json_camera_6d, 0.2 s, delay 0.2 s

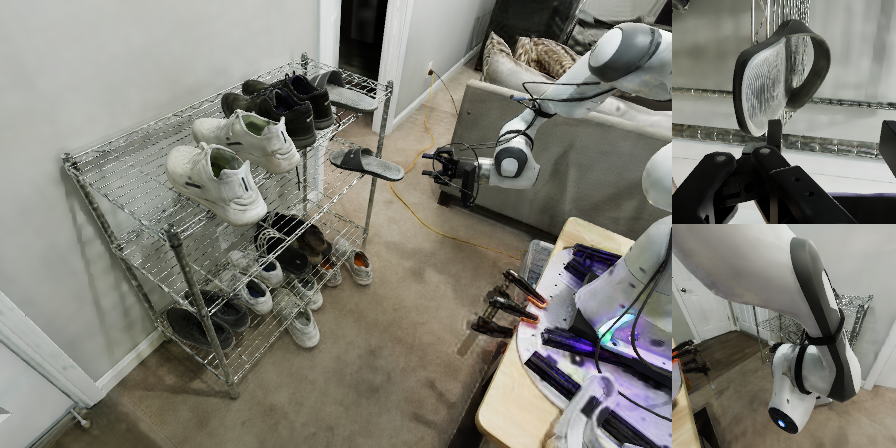R 307 -206 1254, -89 -18 42, -14 -77 -63, 60. Camera 661, 4 -71 -70
{"arm": {"position": [0.307, -0.206, 1.254], "rotation": [-0.437, 0.616, -0.656, -0.142, -0.767, -0.625], "gripper": 0.060}}

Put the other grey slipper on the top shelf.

{"arm": {"position": [0.289, -0.181, 1.288], "rotation": [-0.508, 0.591, -0.626, -0.041, -0.743, -0.668], "gripper": 0.060}}
